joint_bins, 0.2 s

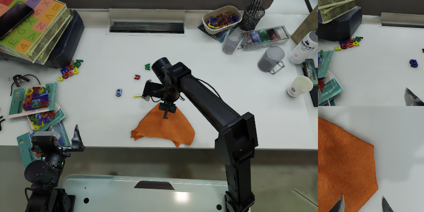R joints 33 120 102 -65 1 -43, 364 -70 66, 9 5 -99, 97 -25 7, 38. L joints -1 3 0 -6 -2 -1, 243 296 124, 98 -1 -18, -1 -100 4, 88. Camera 13 -31 868, 39 0 -92, 0 -100 0

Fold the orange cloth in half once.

127 148 150 117 129 120 106 128 128 128 128 128 128 255
